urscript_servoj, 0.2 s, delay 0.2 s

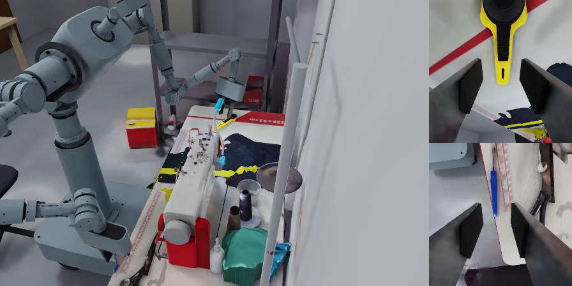R joints -35 0 59 -123 83 68 -53, 286 -510 60, 0 12 -99, 100 -7 -1, 35. L joints -155 -94 85 -107 -11 133 -69, 422 402 62, -12 -25 -96, 90 -44 0, 47. Camera 737 -1015 955, -20 78 -60, 97 25 0
servoj([-0.6076, 0.0027, 1.0254, -2.1417, 1.4562, 1.1867, -0.9260]) # right
rq_move(153) # right
servoj([-2.7039, -1.6493, 1.4806, -1.8677, -0.1981, 2.3218, -1.1974]) # left
rq_move(118) # left

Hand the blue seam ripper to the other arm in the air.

servoj([-0.6170, -0.0047, 1.0138, -2.1379, 1.4546, 1.1742, -0.9273]) # right
rq_move(156) # right
servoj([-2.7001, -1.6480, 1.4779, -1.8677, -0.1997, 2.3219, -1.1954]) # left
rq_move(121) # left
